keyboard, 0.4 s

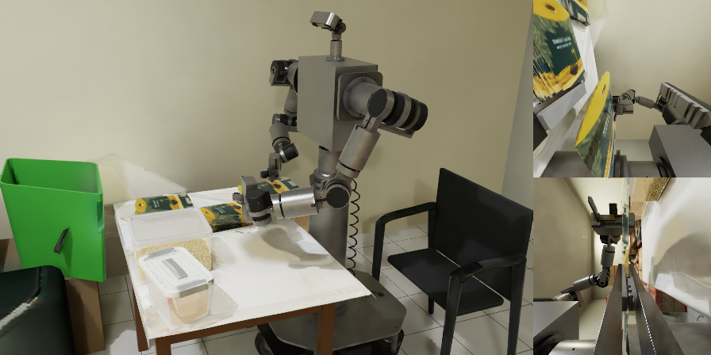R 23 732 1955, -9 1 -100, 0 100 1, 2. L -88 703 1806, -26 1 97, 0 -100 1, 78. Camera 908, 0 34 94, 100 0 0

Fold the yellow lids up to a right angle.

R> x2 L> d2 r17 w12 x1
